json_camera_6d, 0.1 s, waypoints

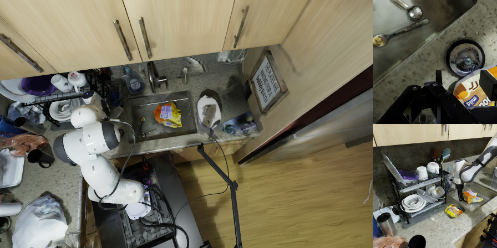R -503 2 1295, 9 48 87, -49 79 -38, 54. Camera 1464, 0 -37 -93
{"arm": {"position": [-0.503, 0.002, 1.295], "rotation": [0.868, 0.391, -0.307, -0.488, 0.785, -0.380], "gripper": 0.054}}

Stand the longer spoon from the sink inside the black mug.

{"arm": {"position": [-0.456, -0.006, 1.310], "rotation": [0.742, 0.547, -0.388, -0.666, 0.663, -0.340], "gripper": 0.054}}
